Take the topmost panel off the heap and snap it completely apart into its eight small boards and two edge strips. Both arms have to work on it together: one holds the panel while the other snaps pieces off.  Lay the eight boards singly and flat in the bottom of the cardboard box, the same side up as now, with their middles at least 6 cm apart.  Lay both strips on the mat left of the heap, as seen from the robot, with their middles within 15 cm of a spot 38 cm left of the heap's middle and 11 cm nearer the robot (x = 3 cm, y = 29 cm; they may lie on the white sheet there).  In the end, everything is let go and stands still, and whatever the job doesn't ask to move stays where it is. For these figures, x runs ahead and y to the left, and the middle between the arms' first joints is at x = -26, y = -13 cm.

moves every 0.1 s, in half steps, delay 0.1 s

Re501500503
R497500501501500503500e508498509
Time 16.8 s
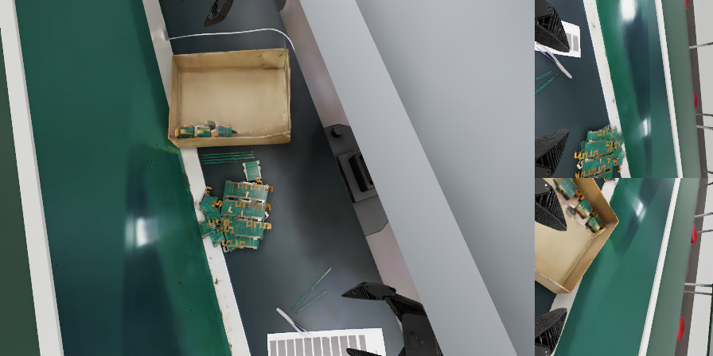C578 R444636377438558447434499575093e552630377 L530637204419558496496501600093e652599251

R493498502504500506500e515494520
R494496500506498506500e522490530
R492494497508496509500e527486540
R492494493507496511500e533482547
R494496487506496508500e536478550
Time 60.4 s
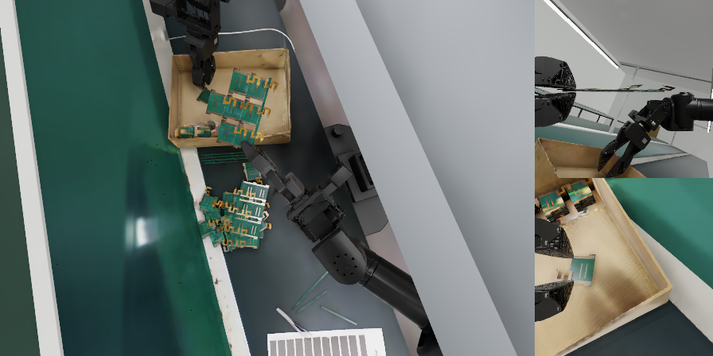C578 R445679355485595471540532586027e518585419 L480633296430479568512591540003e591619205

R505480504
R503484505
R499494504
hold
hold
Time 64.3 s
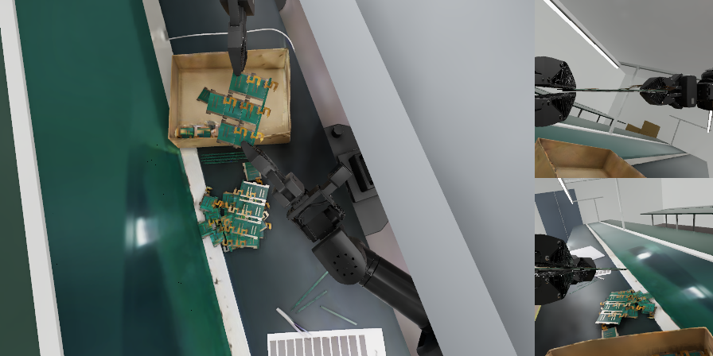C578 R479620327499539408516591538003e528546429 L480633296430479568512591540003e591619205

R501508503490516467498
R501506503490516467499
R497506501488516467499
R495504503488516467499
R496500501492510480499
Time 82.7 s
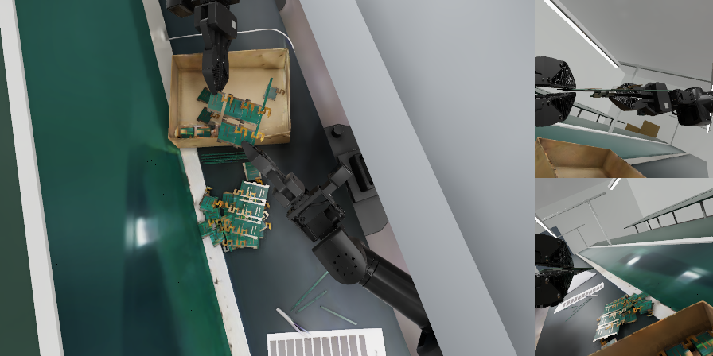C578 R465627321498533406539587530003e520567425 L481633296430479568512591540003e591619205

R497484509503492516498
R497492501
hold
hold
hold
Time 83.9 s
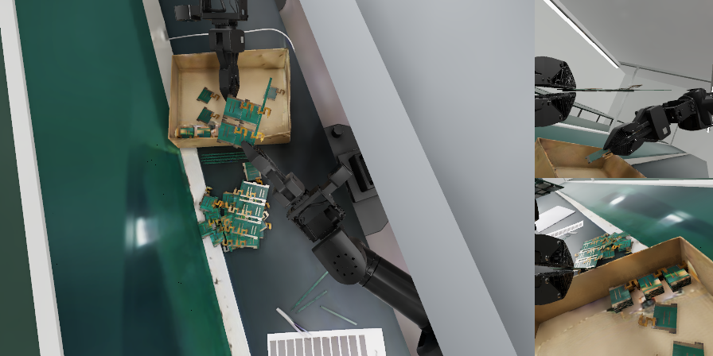C578 R473664332500572431534565568003e521569425 L481633296430479568512591540003e591619205

R541584537531498495498e504514499
R522530511509498497498e503506499
R506506502
hold
hold
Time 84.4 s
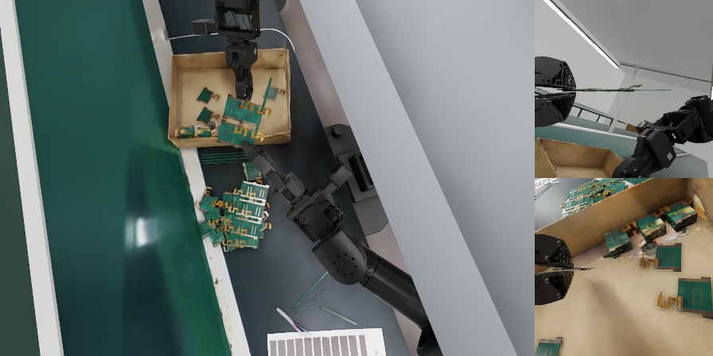C578 R478674336502581441535555576003e522572425 L481633296430479568512591540003e591619205

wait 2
R500508500
R500516500
R500520500
R503520499
R503514499
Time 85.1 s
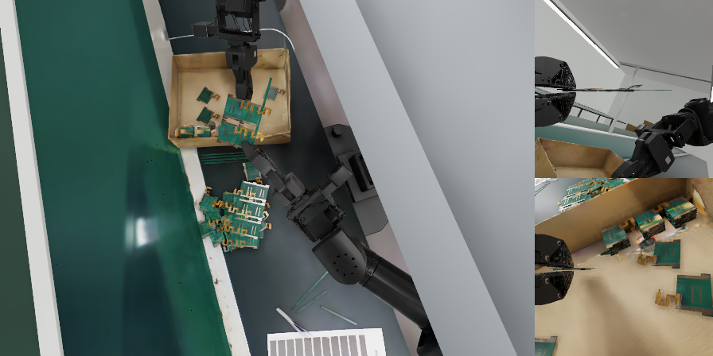C578 R478677336501581441535555576003e522574425 L481633296430479568512591540003e591619205

R504510501500500500514
R503512503500500500507
R506510508510500495519
R509504511518500489515
R505496504518500491511
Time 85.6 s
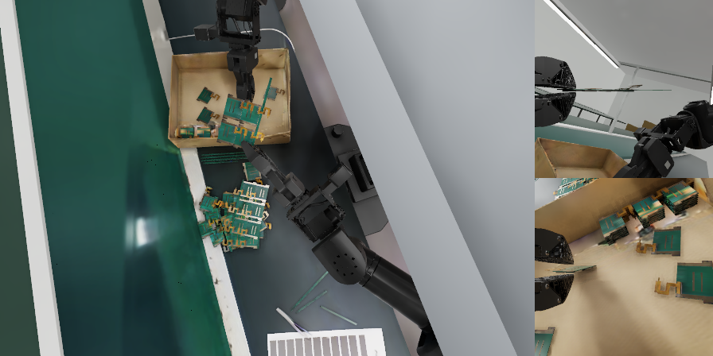C578 R479680339505585448537547580019e522576424 L481633296430479568512591540003e591619205

R501494503513500494509
R502492501510500495506
R501494503512500496500
R502492501510500495500
R502492501508500494500
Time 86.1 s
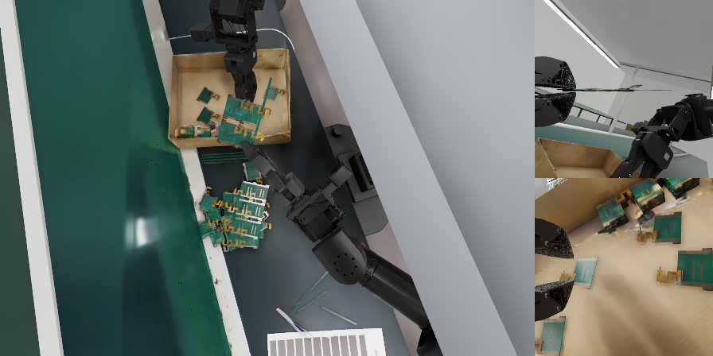C578 R480679340510591459539535585027e521577424 L481633296430479568512591540003e591619205

R501484503
R501476503
R498484506
R499496502
hold
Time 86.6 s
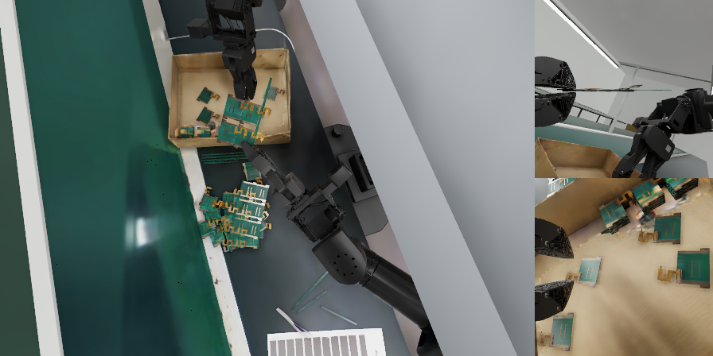C578 R480676341511591461539532586027e520574424 L481633296430479568512591540003e591619205

hold
R492478491494498504500e499486504
R471420467479494512500e497456509
R453348444465486522500e498422514
R454296434457480528500e504400514
R481284435455478527500e513396511
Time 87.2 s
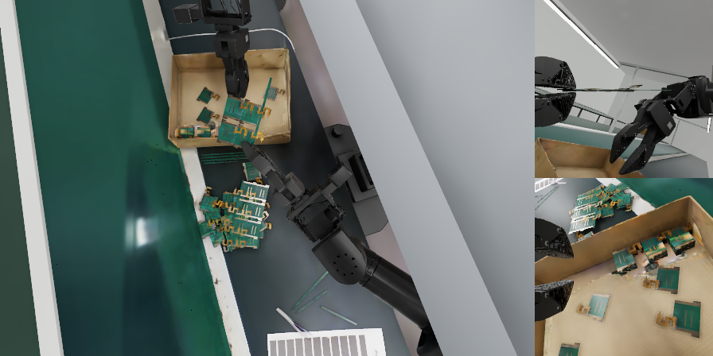C578 R474648330505580441526556578027e521563426 L481633296430479568512591540003e591619205

R503312446461480521500e519410506
R514380469479484512500e512442502
R508456490492494504500e504476499
R503492499
hold
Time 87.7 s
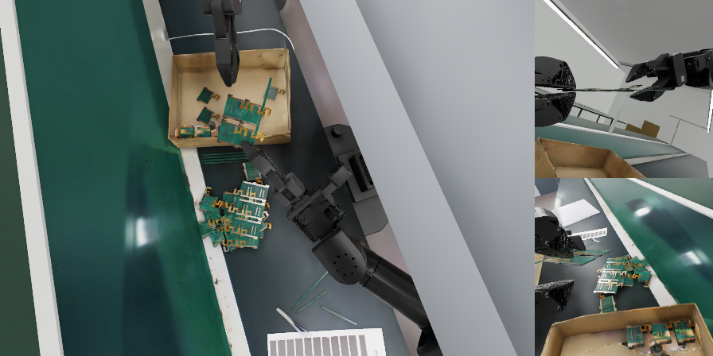C578 R475622323504568427512572568027e523549427 L481633296430479568512591540003e591619205

hold
hold
R501504492487500502495
R500508481472502501495
R503516484468504500491
R504516482468504500494
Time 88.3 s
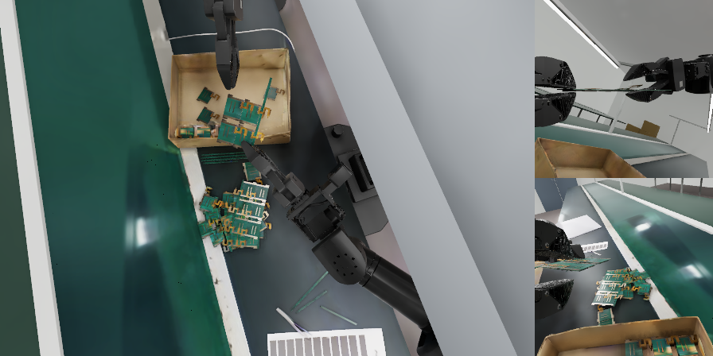C578 R475622319502554416511583554022e523551427 L481633296430479568512591540003e591619205

R503518484473504499492
R503516484477502501495
R501512492485502499500
R501512492
R499512489
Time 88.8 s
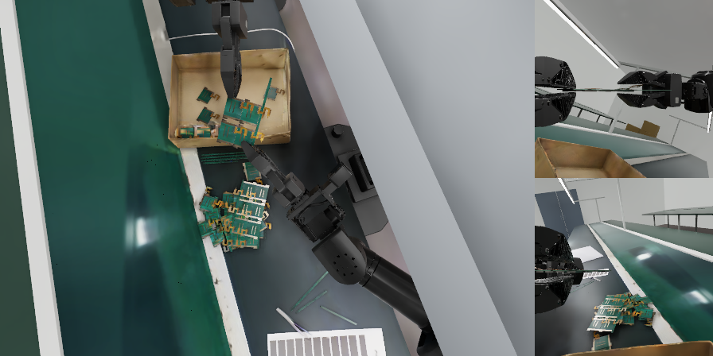C578 R475624316500539408512592539016e522556427 L481633296430479568512591540003e591619205

R503508492500498500485
R503502497500498500485
R498502499502500501492
hold
hold
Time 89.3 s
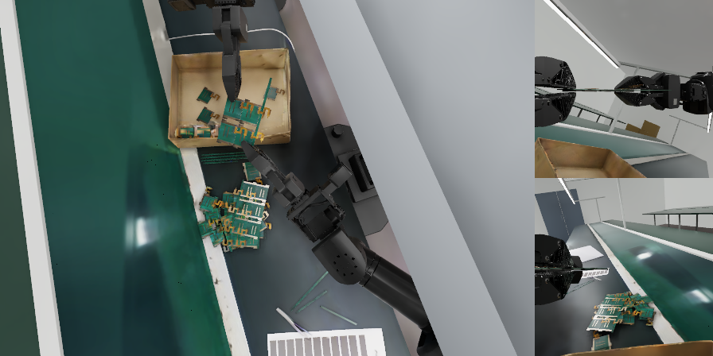C578 R475625315500539408512591539002e522558427 L480633296430479568512591540003e591619205

hold
R499502502496508486499
R501506503490514472499
R501510504490516465499
R501508503490516465499
R497506503490516467499
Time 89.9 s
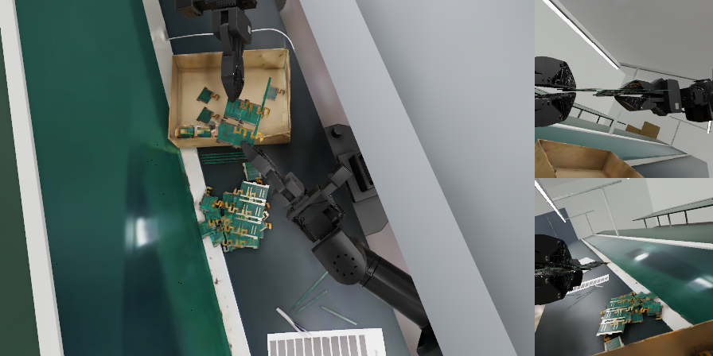C578 R475627315499534406535588532002e522560427 L480633296430479568512591541003e591619205

R495504503490516467499
R496500501492510480499
R504500506501496504499
R501496511506490519499
R498484514506488525499
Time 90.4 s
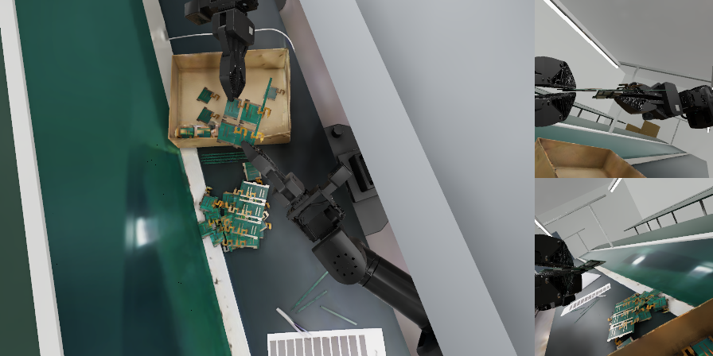C578 R475627317498532405543586528002e522561427 L481633296430479568512591540003e591619205

R498478514506488525499
R497484508504492514499
R499492502
hold
hold
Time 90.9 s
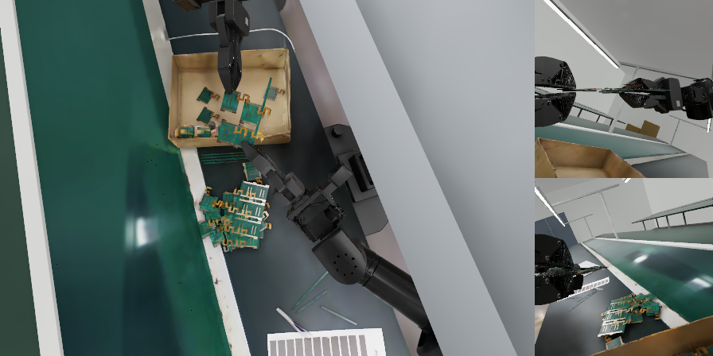C578 R474625319499534406532589532003e522558427 L481633296430479568512591540003e591619205

hold
R511526504508498501498e500502500
R539594517530492499498e500510500
R572664536551486498498e498522499
R591692555560482497498e499532497
R593680569560480497498e501532498
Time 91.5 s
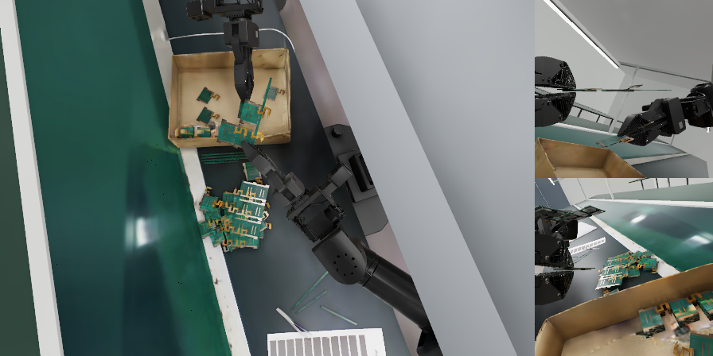C578 R486655327507564424527573563003e522561427 L481633296430479568512591540003e591619205

R577640566551484500498e503528499
R551582544532490500498e504516499
R529530516511496497498e502506501
R506504500
hold
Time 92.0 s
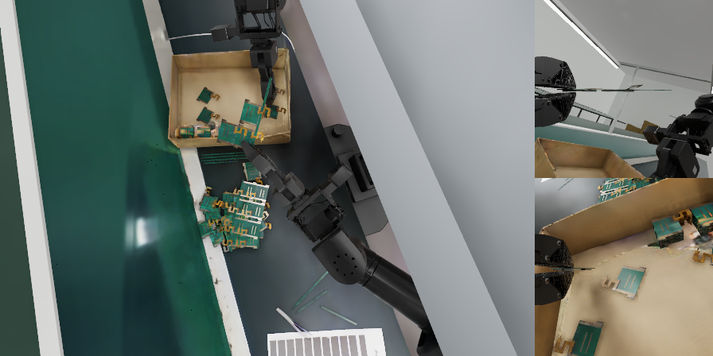C578 R496674337512581443521554581003e522565427 L481633296430479568512591540003e591619205

hold
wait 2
R500508500
R500516500
R499522502
R502520501
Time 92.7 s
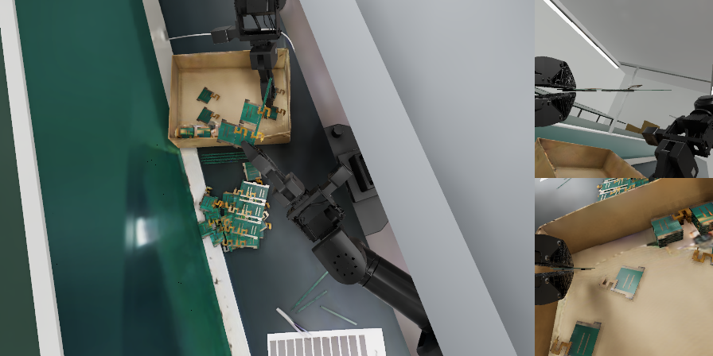C578 R496676337512581443521554581003e522567426 L481633296430479568512591540003e591619205

R504512501
R504510501500500500514
R503514503500500500507
R504510508509500497519
R504504512519500494515
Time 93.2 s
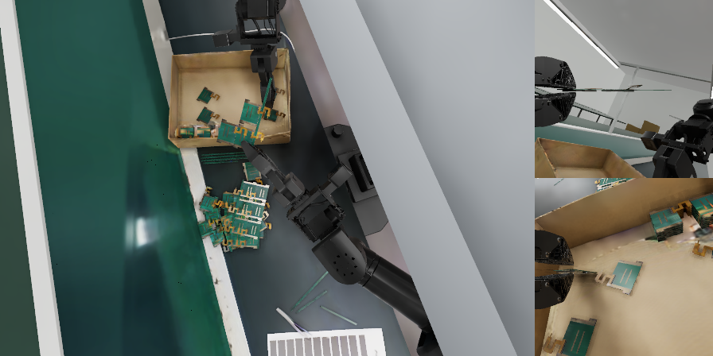C578 R497680338513583446522551583012e522569426 L481633296430479568512591540003e591619205

R503496505518500496511
R501494504513500498509
R501492503511500497506
R501494504514500496500
R499492504511500497500
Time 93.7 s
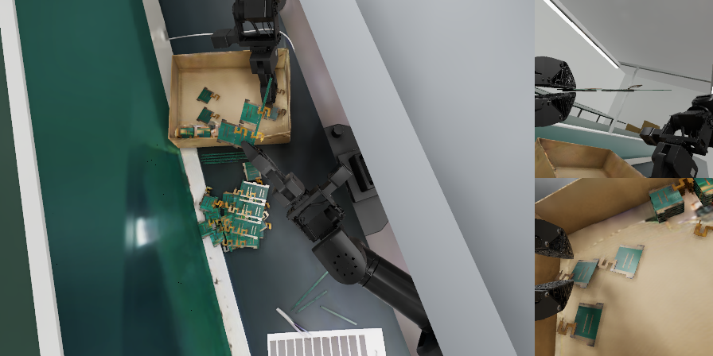C578 R497679341516590460524536590027e521569426 L480633296430479568512591540003e591619205

R499494502509500497500
R501486504
R501476503
R498484506
R497494501
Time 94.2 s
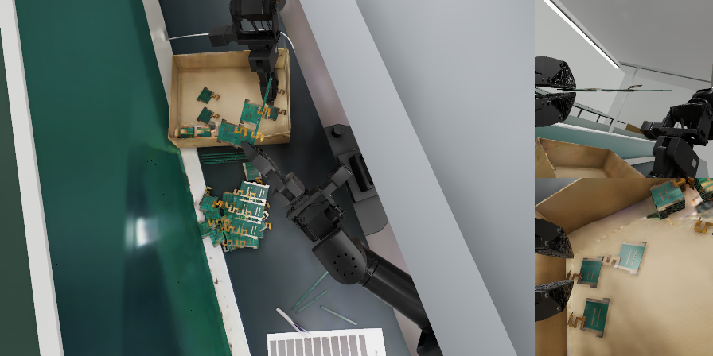C578 R498676342517591464524532592027e521567426 L480633296430479568512591540003e591619205

hold
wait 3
R484470486491500503500e501484503
R449396451472502514500e504446508
R421310421455500523500e513406511
R428256405445494526500e523388508
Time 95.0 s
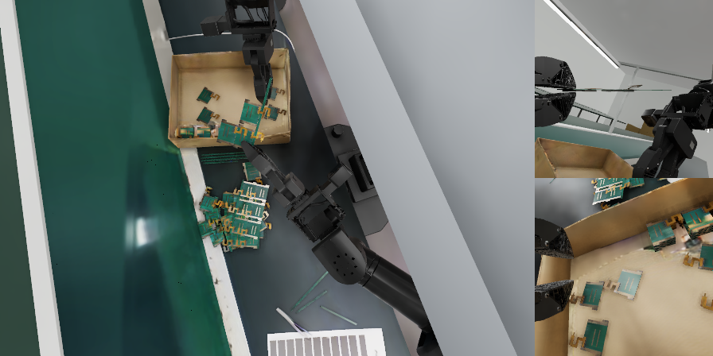C578 R489655332510583445522552583027e523559427 L480633296430479568512591540003e591619205

R458268417452492524500e527394501
R490346448470492515500e523428499
R500438481489496507500e513470500
R501490496
hold
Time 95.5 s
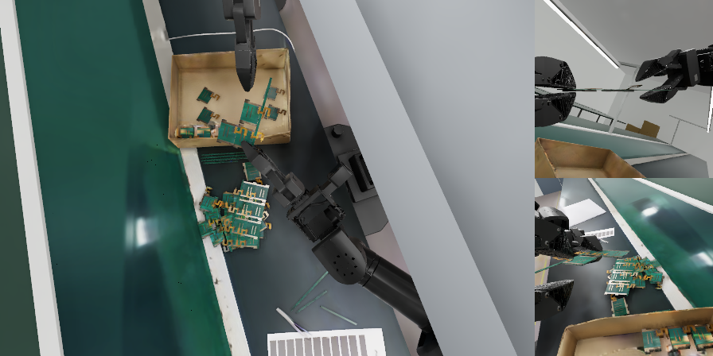C578 R484621320504568427511572568027e526542427 L480633296430479568512591540003e591619205

hold
hold
R501506492487502502495
R499508483472504501495
R503516484470504501492
R501518484470506501494
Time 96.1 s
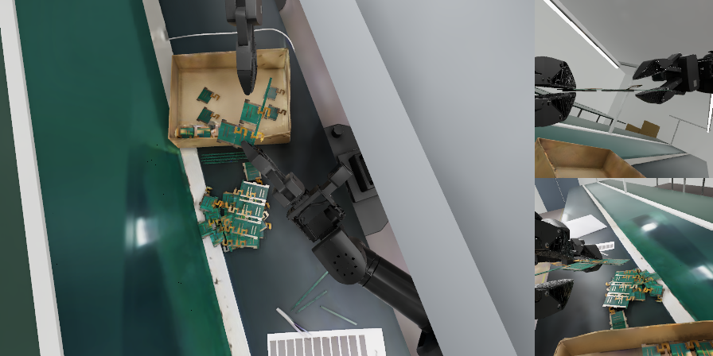C578 R484622316502555417510583555023e526544428 L480633296430479568512591540003e591619205

R503516484473504499492
R502516486477504499494
R501512492485502499500
R503512492496500499495
R501510490
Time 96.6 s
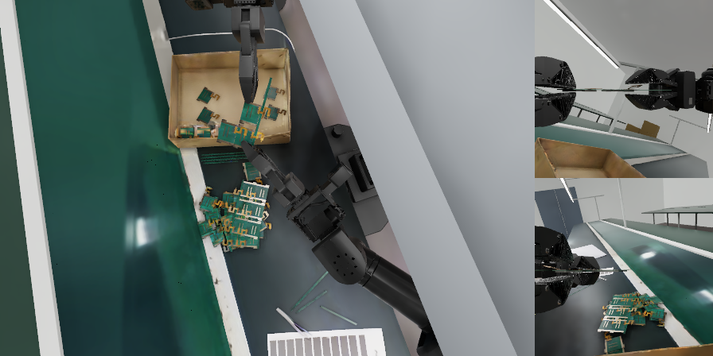C578 R484624313499540409512591540014e525550428 L480633296430479568512591540003e591619205

R501506492500500500486
R503502497498500499488
R500502500500500500494
hold
hold
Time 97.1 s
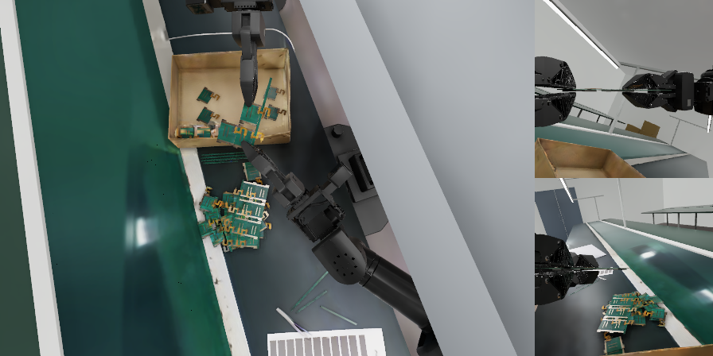C578 R484625312499540408512591540003e524552428 L480633296430479568512591540003e591619205

hold
R502504501496506486499
R501506503490514472499
R503508503490516467499
R501508503490516467499
R499508504490516467499
R496508505490516467499
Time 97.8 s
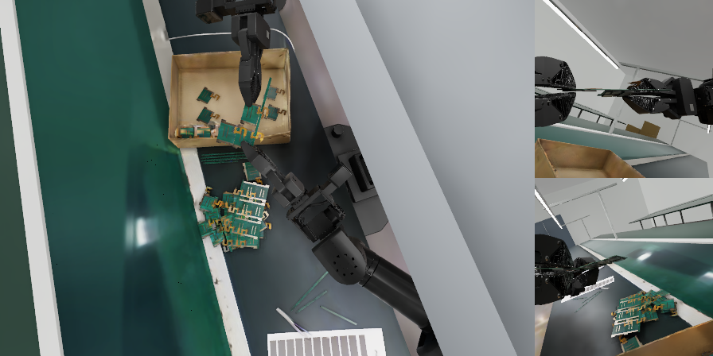C578 R485627313497533406541586529003e524554428 L480633296430479568512591541003e591619205

R497506503494508479499
R500498506501496504499
R499492510506490521499
R498482514506488525499
R498478514506488525498
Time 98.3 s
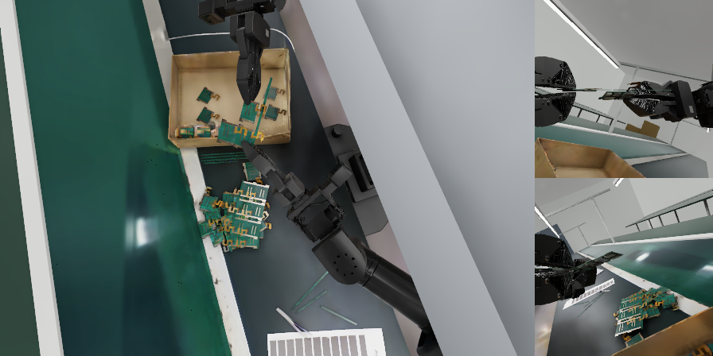C578 R484626315497534406538587530003e524554428 L481633296430479568512591540003e591619205

R497486508504494514498
R499492502
hold
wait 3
R496506501504498501498e498506499
R488528504509496503498e492520497
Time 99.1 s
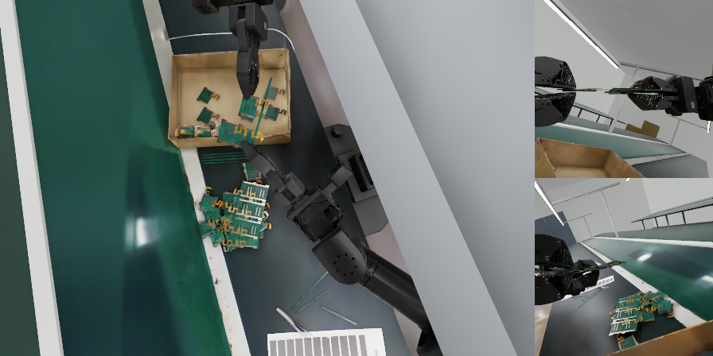C578 R484625316498536407531589534003e524553428 L481633296430479568512591540003e591619205

R473552506516494503498e485540495
R460574512524494504498e479558493
R448588518528496505498e480570489
R439596526532498504498e480578483
R434602533533500502498e483584480
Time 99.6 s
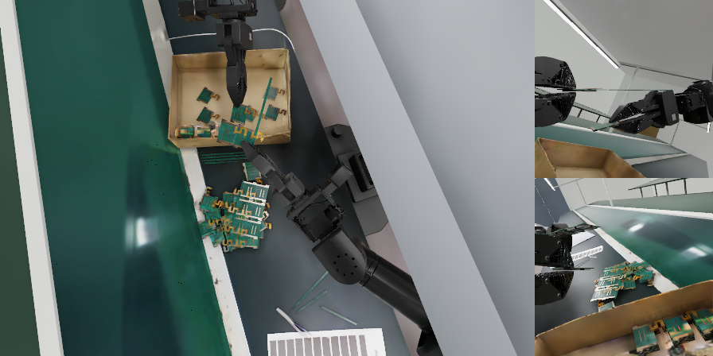C578 R473645321501558418526579556003e521566425 L481633296430479568512591540003e591619205

R436602540532504500499e489586475
R445600545533508496499e494582473
R456586544530508493498e499574472
R470574541523508493499e500562475
R479556533517508493499e502546480
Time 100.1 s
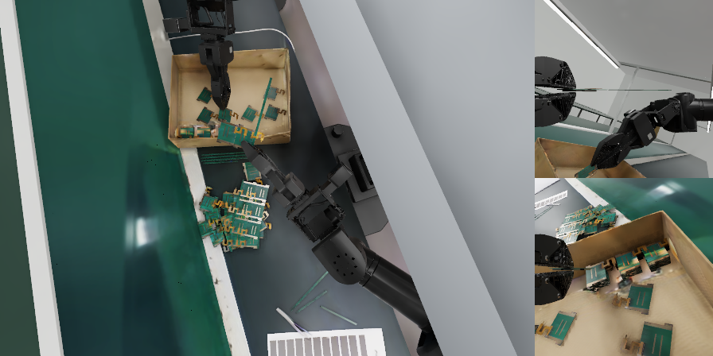C578 R461670332501578438532559574003e518584420 L481633296430479568512591540003e591619205

R491534520510504495499e502528486
R496512507e500512494
R499504502
R499502502
hold
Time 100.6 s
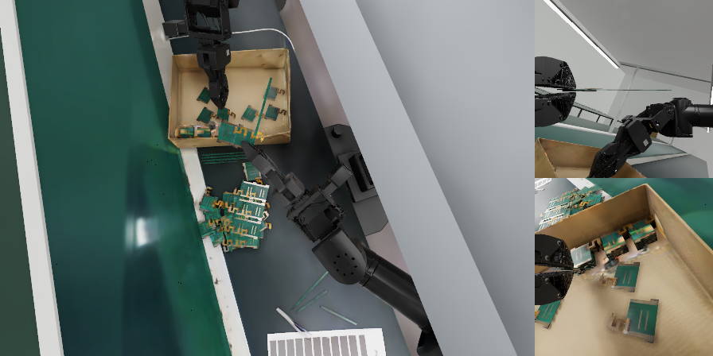C578 R460674335502581441535555576003e519589417 L480633296430479568512591540003e591619205

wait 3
R500508500
R500516500
R501520498
R503520499
R503512499
R502508501500500500514
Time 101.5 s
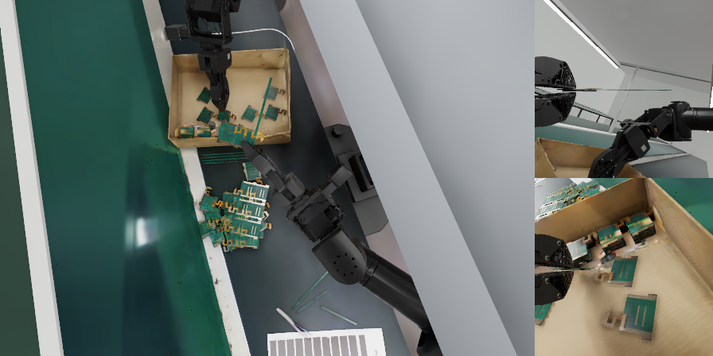C578 R460678335501581442535554576003e518591416 L480633296430479568512591540003e591619205

R501510503500500500507
R504508508508500494519
R507504511518500491515
R503498505518500491511
R506494502513500492509
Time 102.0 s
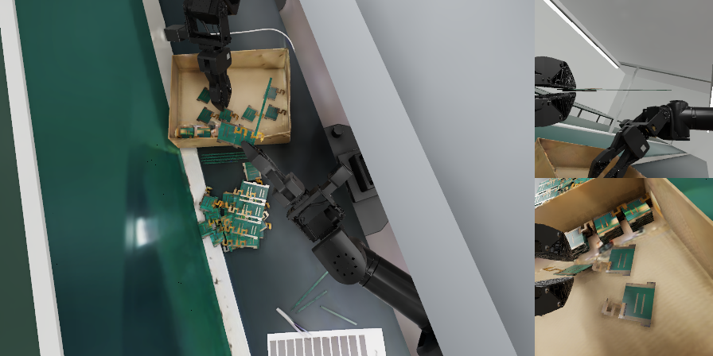C578 R461680338506587451537544582022e517592415 L480633296430479568512591540003e591619205

R504494501512500496506
R503494503512500496500
R505494504511500493500
R503494503510500495500
R503486503
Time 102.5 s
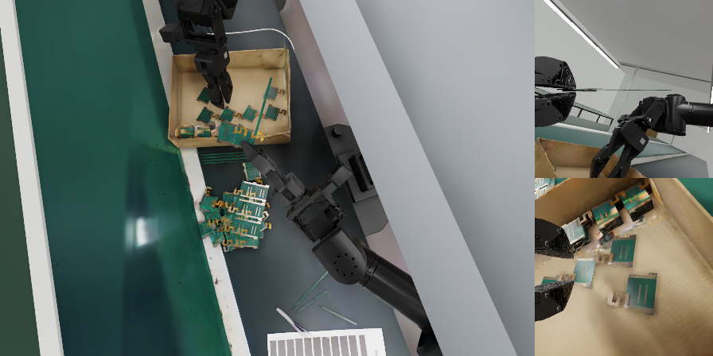C578 R462679340510591461539533586027e516591414 L480633296430479568512591540003e591619205

R505478504
R502486507
R501496503
hold
hold
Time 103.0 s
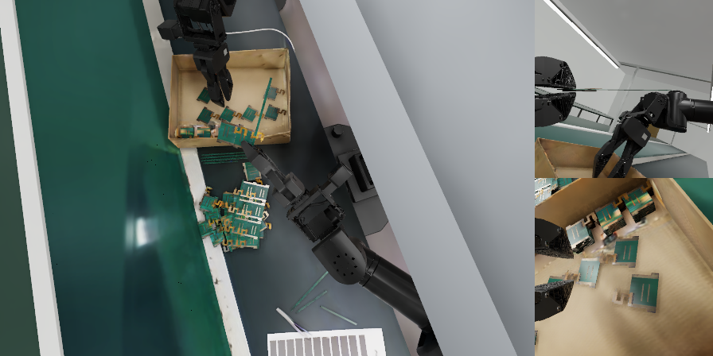C578 R462676340510591461539532586027e516588416 L480633296430479568512591540003e591619205

hold
R496478486493500502500e503492505
R491424451479494512500e505476516
R495358412463488524500e510454528
R515312389455480527500e512438533
R544308392458476526500e509436530
R562336409463474522500e509442524
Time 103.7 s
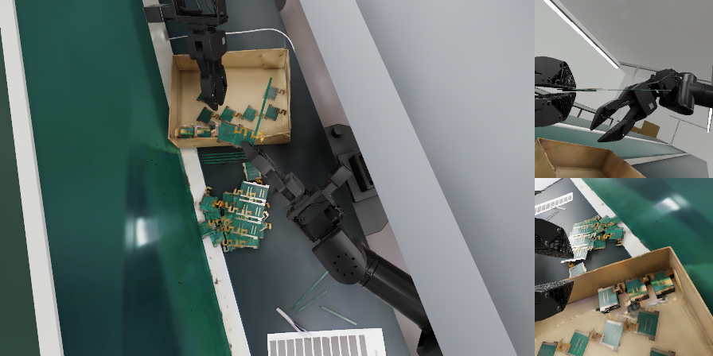C578 R465640318502575434521564574027e517580421 L480633296430479568512591540003e591619205

R552398444477482511500e504462514
R524462478492492504500e501484504
R506494496
hold
hold
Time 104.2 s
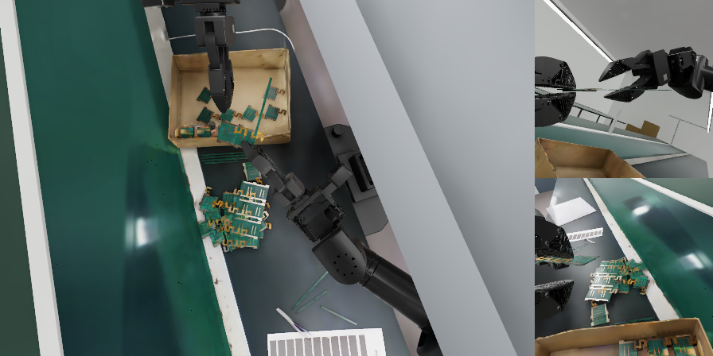C578 R471627310504569427511572569027e519574423 L480633296430479568512591540003e591619205

hold
R501504492485502501495
R499508483472504501495
R502520486470504501492
R501518484468504500494
R503518484471504499492
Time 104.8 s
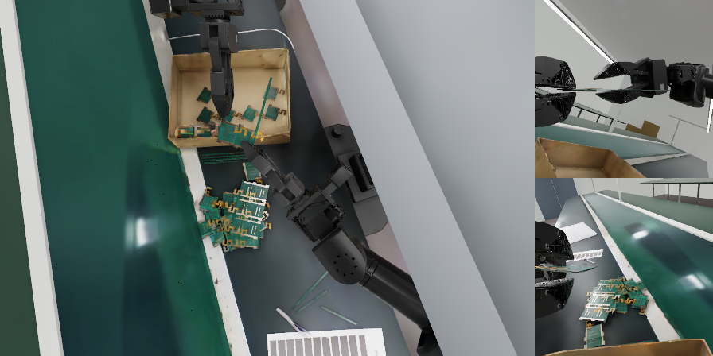C578 R471628306501550413511586550020e521575424 L480633296430479568512591540003e591619205

R501516485475504500494
R501510492485502499500
R501508492
R499508489
R501506492500500500486
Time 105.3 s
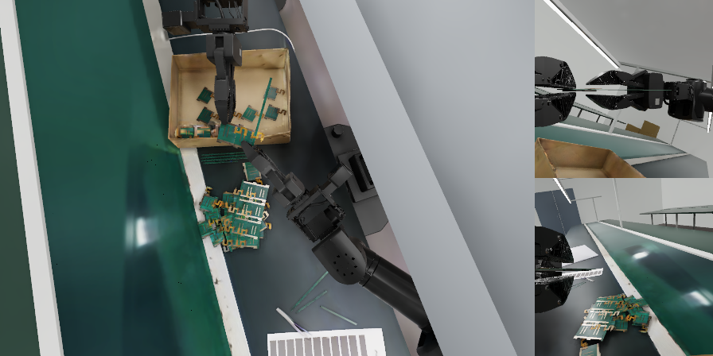C578 R472631303499539408512591539015e523581423 L480633296430479568512591540003e591619205

R499502497500500500486
R498500499500500500492
hold
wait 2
R500504500496506486499
R501506503492514472499
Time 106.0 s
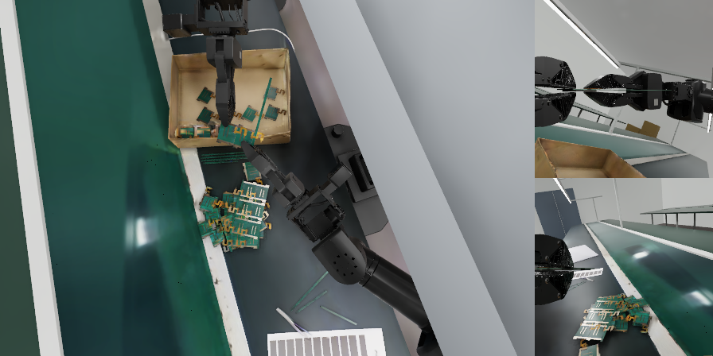C578 R472631303499539408516591538003e523583423 L480633296430479568512591541003e591619205

R501508503490516467499
R503510505490516467499
R501508504490516467499
R503508503490514467499
R504506501494506481499
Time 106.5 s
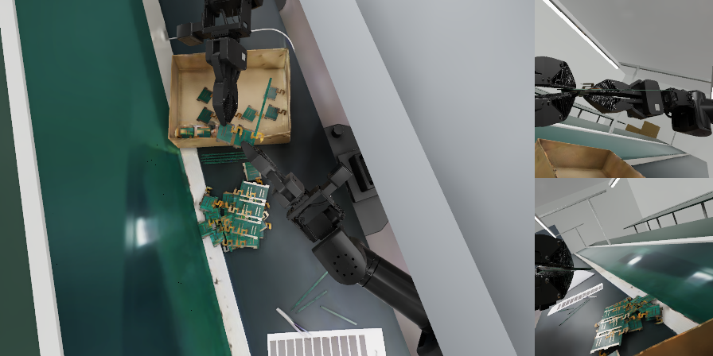C578 R471632304495530405547585525003e525583423 L481633296430479568512591540003e591619205

R502504507503496505499
R499492510506490519499
R496482513507488523499
R498478514506488525498
R497486509505494516498
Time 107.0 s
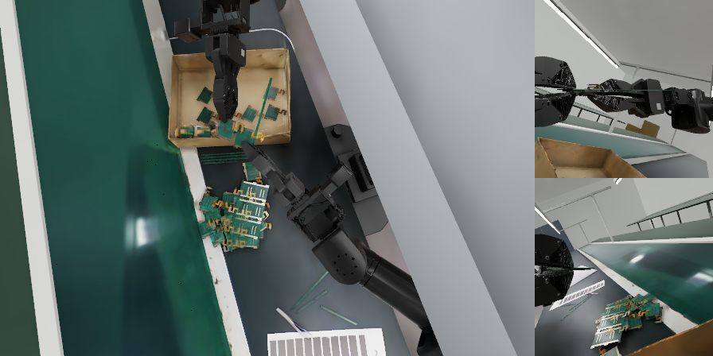C578 R470631306498534406534589531003e524582423 L481633296430479568512591540003e591619205

R499494502
hold
hold
hold
R504524512507498498498e497494501
R510584547526498498498e492476504
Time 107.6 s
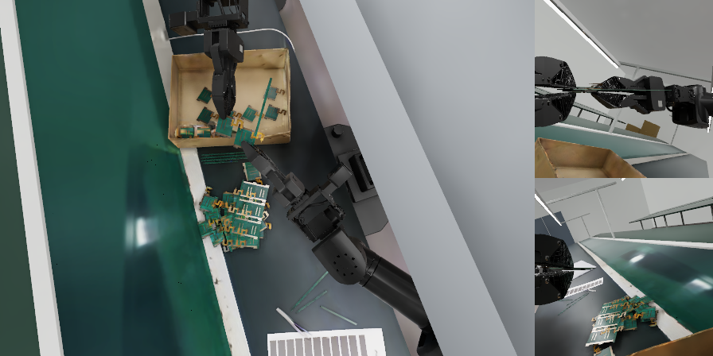C578 R471632307498536407532589534003e523577424 L480633296430479568512591540003e591619205

R514648604547498497498e491452510
R521678659563498493498e490438511
R524670695568500493498e496434511
R525630692556502495498e501440509
R518576637537502497498e504460508
